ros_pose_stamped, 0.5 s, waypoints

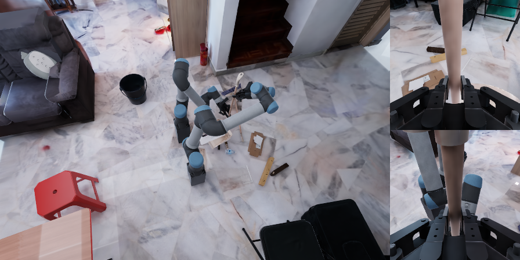R 416 68 790, -55 60 -58, 73 69 2, 16. L 414 83 492, 36 -73 -58, -91 -42 -4, 17. Camera -175 -786 1945, 15 48 -86, 96 -29 0
right_pose: {position: {x: 0.4159, y: 0.0684, z: 0.7898}, orientation: {x: -0.348, y: -0.818, z: -0.190, w: 0.418}}
right_gripper: {position: 0.0162}
left_pose: {position: {x: 0.4139, y: 0.0833, z: 0.4922}, orientation: {x: 0.744, y: -0.485, z: 0.396, w: 0.233}}
left_gripper: {position: 0.0168}

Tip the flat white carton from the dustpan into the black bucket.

right_pose: {position: {x: 0.4229, y: 0.0599, z: 0.7981}, orientation: {x: -0.348, y: -0.818, z: -0.190, w: 0.417}}
right_gripper: {position: 0.0846}
left_gripper: {position: 0.0000}
